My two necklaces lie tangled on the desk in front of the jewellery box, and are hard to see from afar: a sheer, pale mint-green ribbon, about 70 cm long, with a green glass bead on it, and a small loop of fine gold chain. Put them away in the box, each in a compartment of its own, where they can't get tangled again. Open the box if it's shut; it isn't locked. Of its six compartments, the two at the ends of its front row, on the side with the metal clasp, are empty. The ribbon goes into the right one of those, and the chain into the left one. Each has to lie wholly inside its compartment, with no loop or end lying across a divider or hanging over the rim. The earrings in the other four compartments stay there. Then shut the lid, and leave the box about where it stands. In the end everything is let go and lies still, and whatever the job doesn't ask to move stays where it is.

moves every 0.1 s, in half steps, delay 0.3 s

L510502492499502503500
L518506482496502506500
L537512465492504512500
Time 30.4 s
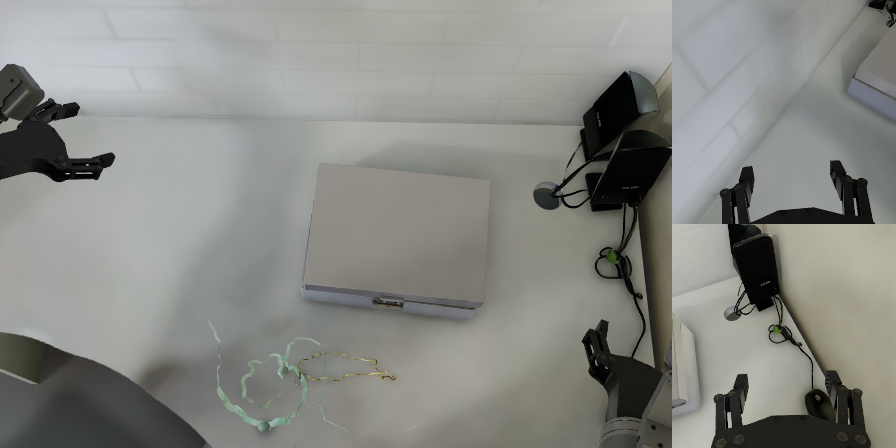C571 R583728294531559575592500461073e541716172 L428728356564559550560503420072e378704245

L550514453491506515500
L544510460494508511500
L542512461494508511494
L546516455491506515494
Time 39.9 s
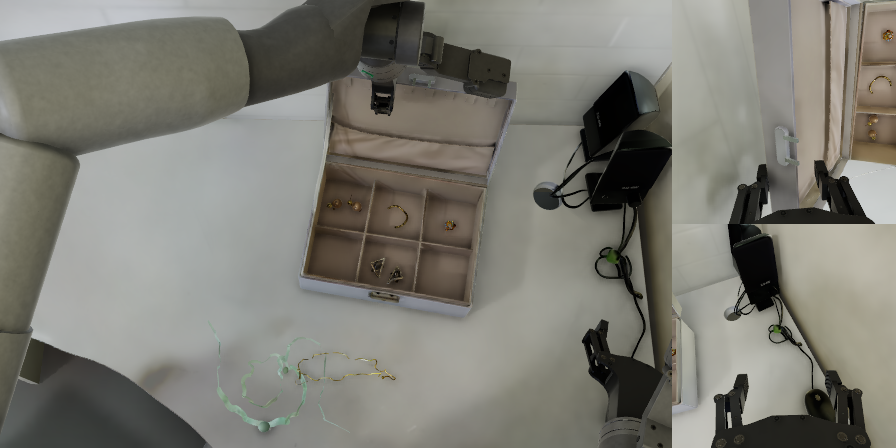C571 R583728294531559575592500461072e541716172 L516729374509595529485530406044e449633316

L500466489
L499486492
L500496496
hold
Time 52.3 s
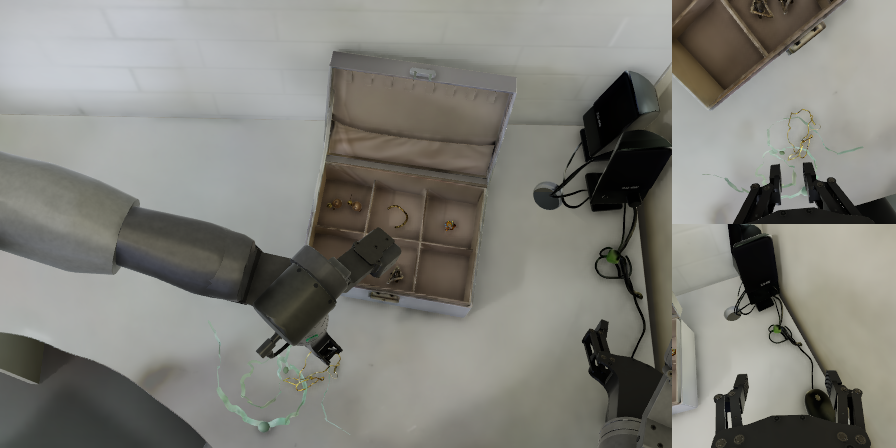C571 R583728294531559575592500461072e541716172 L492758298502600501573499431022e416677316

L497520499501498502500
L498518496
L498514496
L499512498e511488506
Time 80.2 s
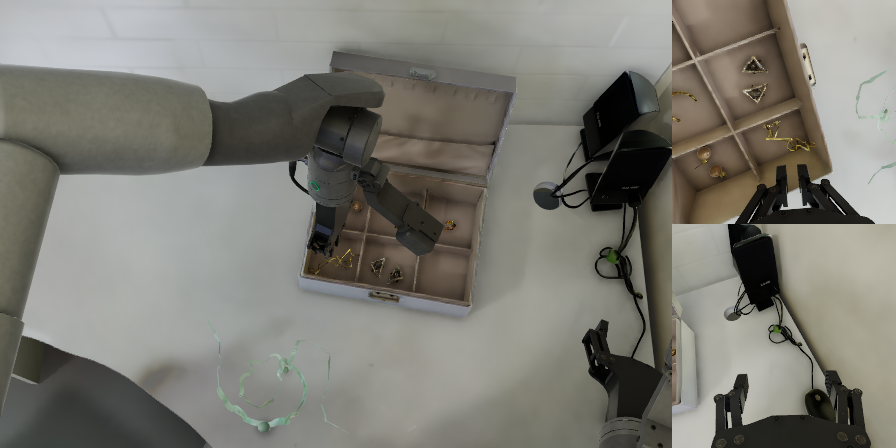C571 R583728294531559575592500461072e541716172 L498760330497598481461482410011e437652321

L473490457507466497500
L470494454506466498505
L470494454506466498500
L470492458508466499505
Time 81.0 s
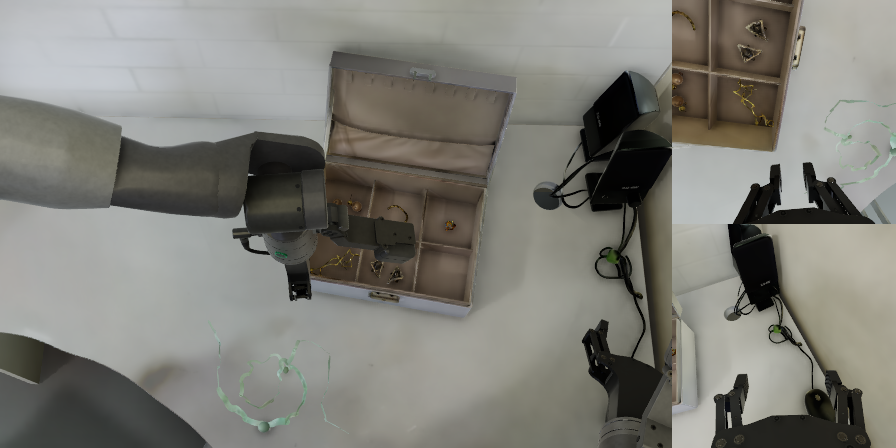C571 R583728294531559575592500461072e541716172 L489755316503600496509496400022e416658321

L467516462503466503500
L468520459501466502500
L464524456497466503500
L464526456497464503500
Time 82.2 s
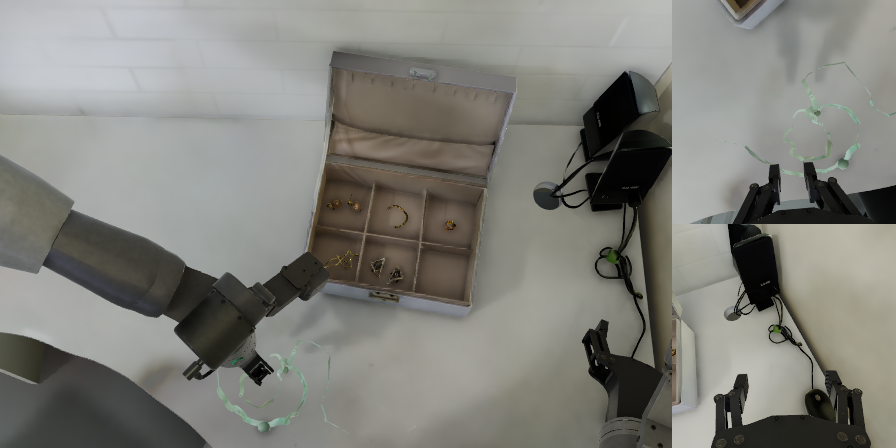C571 R583728294531559575592500461072e541716172 L472765293501600501572500431023e405663318

L497512497501496502500
L498508496
L499508498e494514496
L498510501e491514495
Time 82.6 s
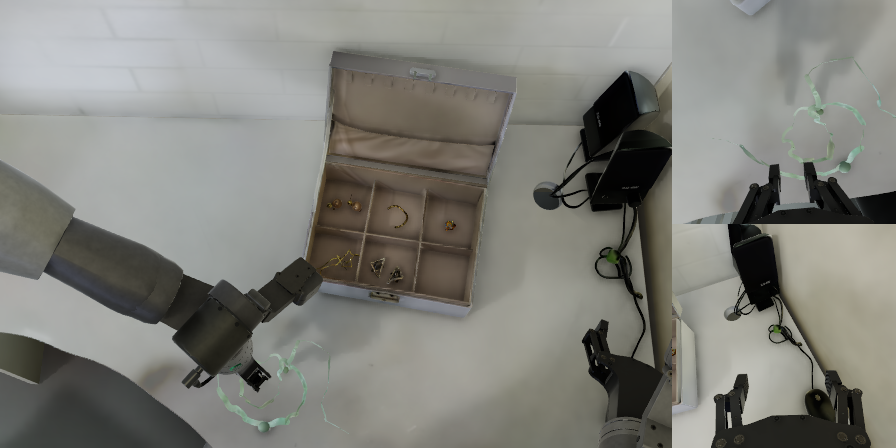C571 R583728294531559575592500461072e541716172 L470768292501600500575500434023e405665317

L498510501
L499510503
L501506502
hold
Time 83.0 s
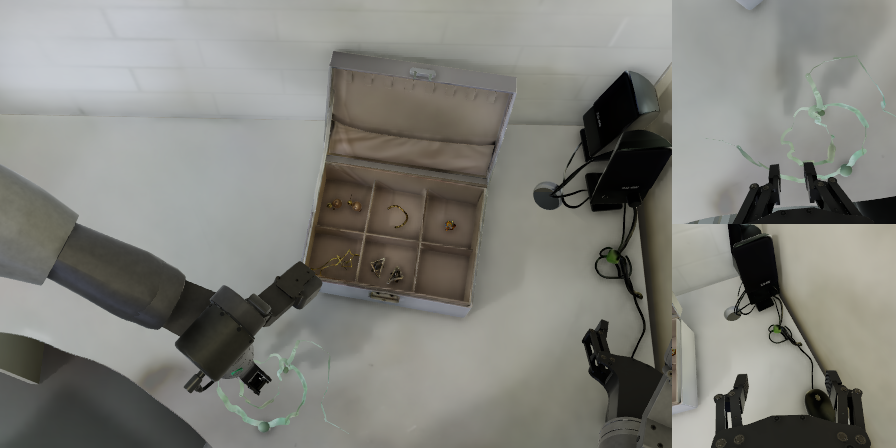C571 R583728294531559575592500461072e541716172 L470770291500600500575500434023e405667317

hold
hold
L501506502500498500500
L503514501500494500500
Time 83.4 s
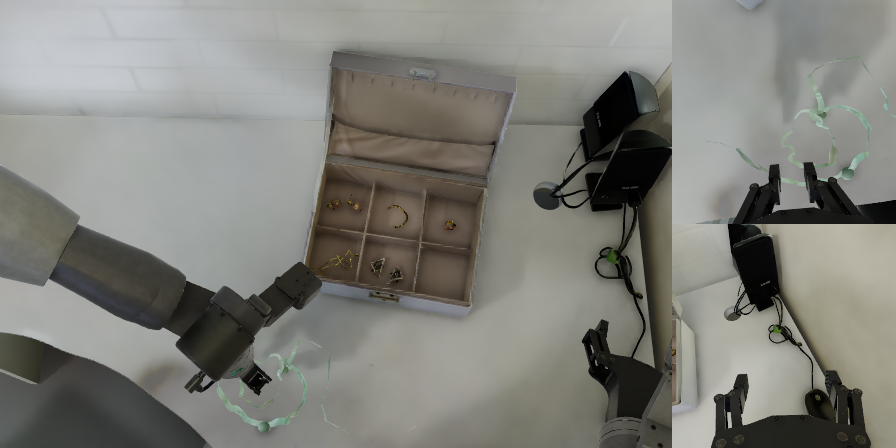C571 R583728294531559575592500461072e541716172 L470771291500600500575500434023e405668317

L503520501500494500500
L503520501500494500500
L503518501
L502514499
L500510500e492516492
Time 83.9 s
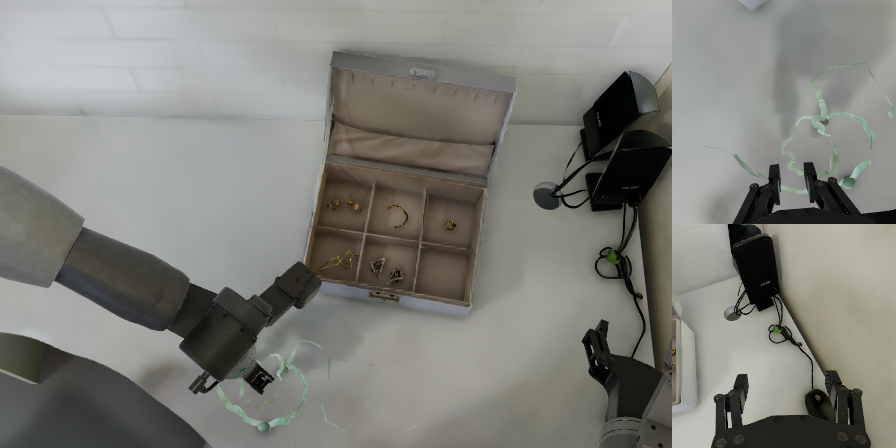C571 R583728294531559575592500461072e541716172 L471774291500600500578500437023e406669316

L498510501e490518491
L498510501
L500508500
L501506502
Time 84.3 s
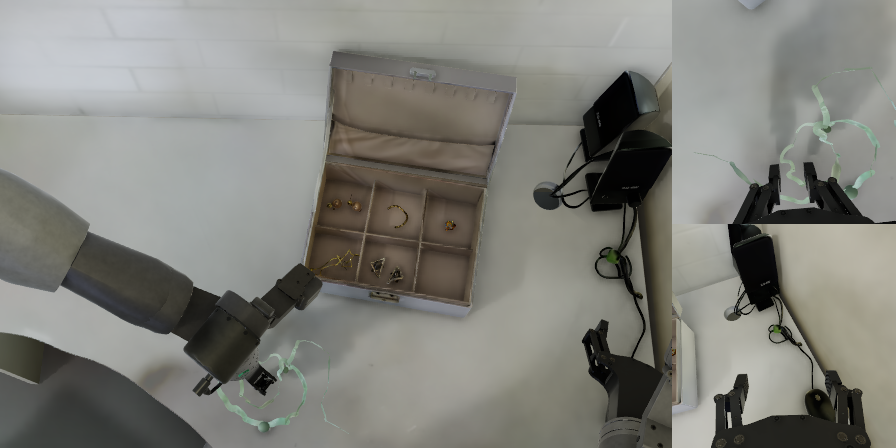C571 R583728294531559575592500461072e541716172 L471777291500600500578500438023e407672316

L503506501
L501504502500498500495
L500502500500498500495
L500500500500500500494
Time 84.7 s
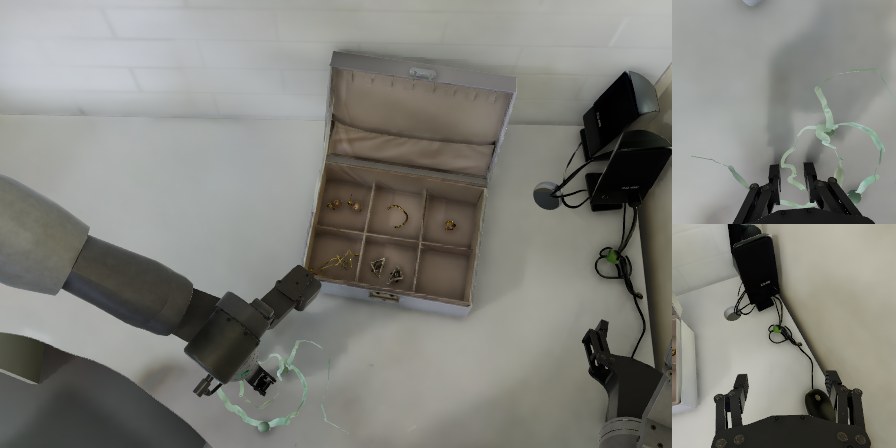C571 R583728294531559575592500461072e541716172 L471778291500600500578500438023e406673315

L500500500500500500494
L500500500500500500495
hold
hold
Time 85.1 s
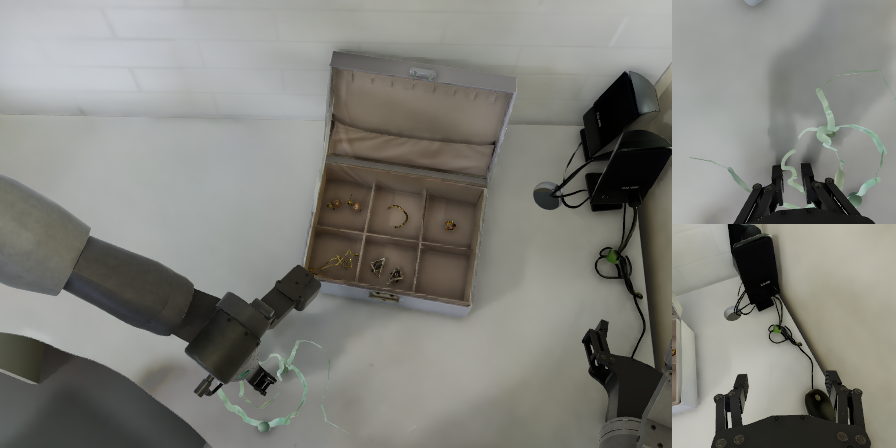C571 R583728294531559575592500461072e541716172 L471779291500600500579500438017e406674315

hold
hold
L500500500500500500495
L500500500500500500495
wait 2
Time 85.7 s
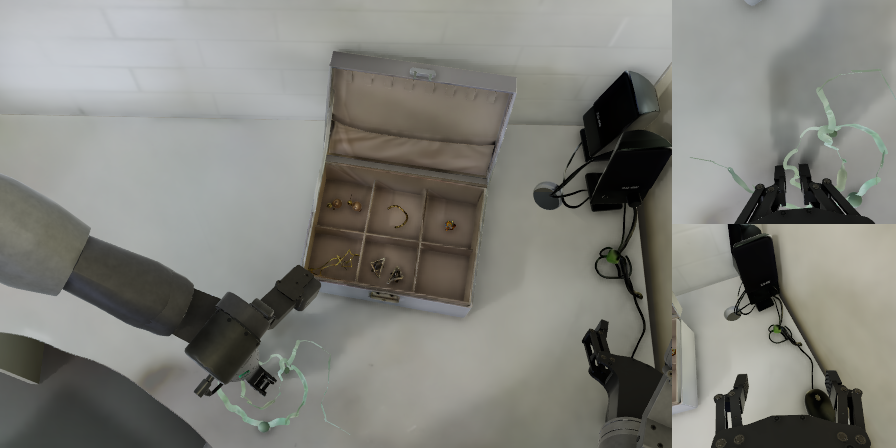C571 R583728294531559575592500461072e541716172 L471779291500600500579500438013e406674315

hold
hold
L500500500500500500495
L500500500500500500495
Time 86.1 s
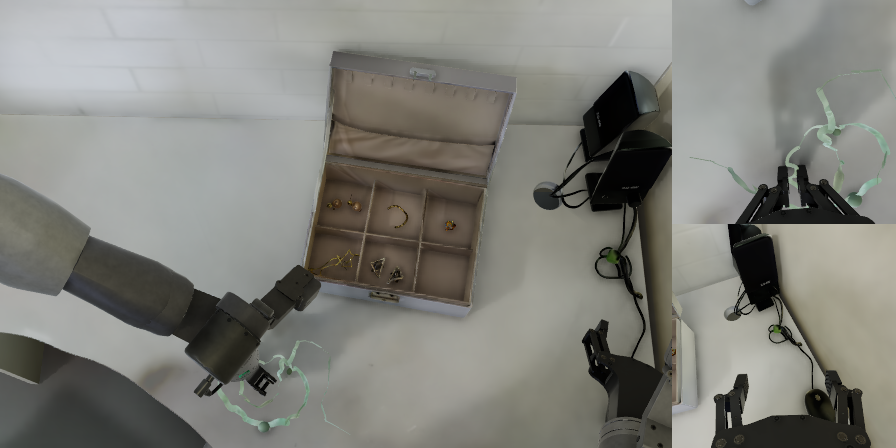C571 R583728294531559575592500461072e541716172 L471779291500600500579500438008e406674315

L501500502500500500495
hold
hold
hold
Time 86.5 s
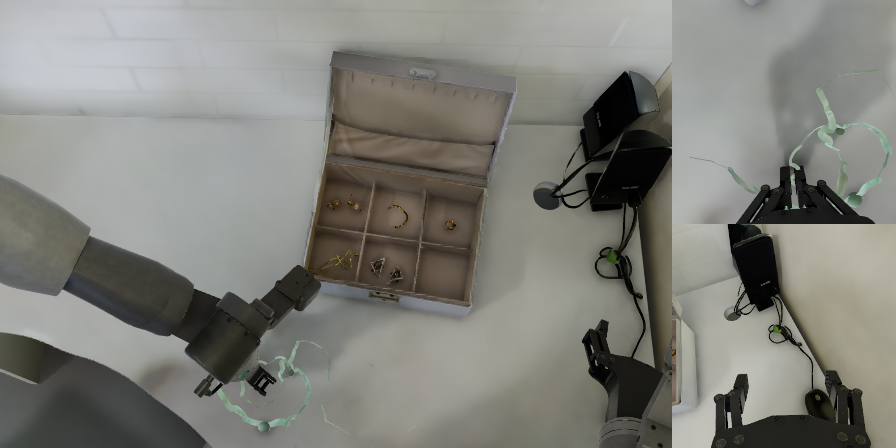C571 R583728294531559575592500461072e541716172 L471779291500600500579500438004e406674315

L502498499500500500507
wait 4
L500494500
L500490500
L505476502501504497500
L509466505503506497500
L524450510506512493500
L533440512507520491500
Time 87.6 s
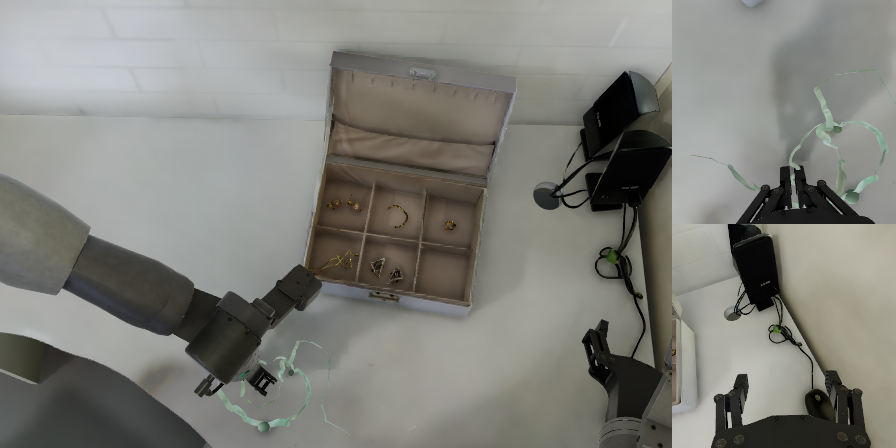C571 R583728294531559575592500461072e541716172 L471777291500600500578500438004e406673315

L546430517510526487500
L552426521512530486500e500478504
L556424520513532484500e500478504
L556424520513532484500
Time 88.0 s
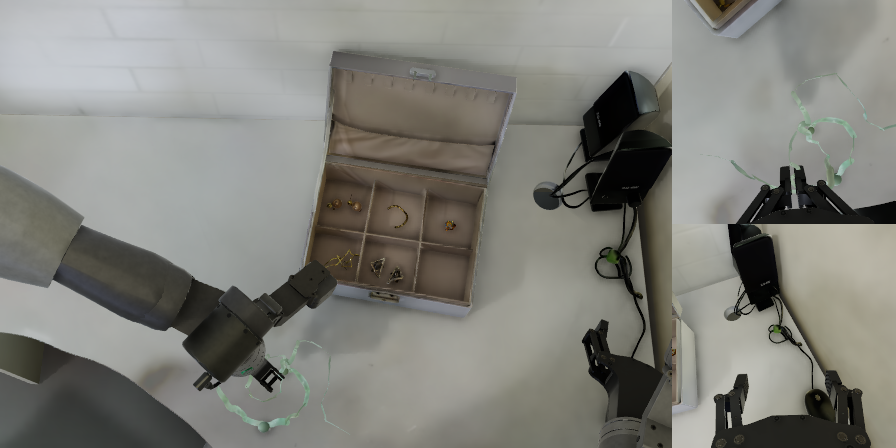C571 R583728294531559575592500461072e541716172 L476767293505600504571499429004e406669316

L552420520512530482500
L552416520511530480500
L544412516509530479500
L541406515508528477500
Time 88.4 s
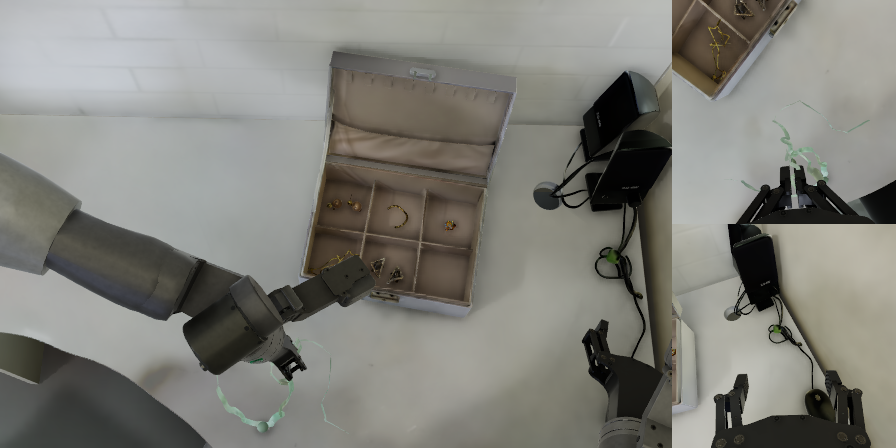C571 R583728294531559575592500461072e541716172 L487752296518598509552499415004e406663318

L537404515508526477500
L535402516507526475500
L535402516507526475500e456490482
L533402517507526475500e460494482
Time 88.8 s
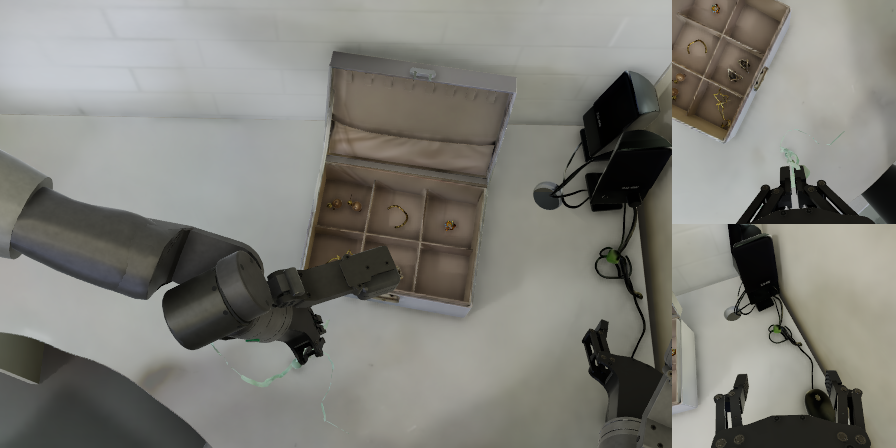C571 R583728294531559575592500461072e541716172 L496734299534594509532497405004e401657317

L533406512504526474500
L532406515505526476500
L533404517505522476500
L536402518503520477500
